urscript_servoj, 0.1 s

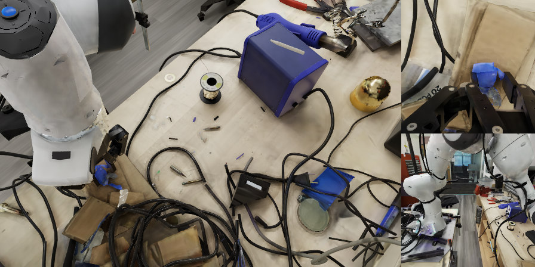R joints -26 35 0 -105 -9 142 -20, 573 -308 59, -4 -11 -99, -1 99 -11, 36. Camera 824 -305 555, -30 33 -89, 75 66 0
servoj([-0.4575, 0.6149, -0.0063, -1.8348, -0.1643, 2.4823, -0.3456])
rq_move(151)

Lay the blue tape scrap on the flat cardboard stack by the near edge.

servoj([-0.4575, 0.6149, -0.0068, -1.8348, -0.1647, 2.4823, -0.3420])
rq_move(240)
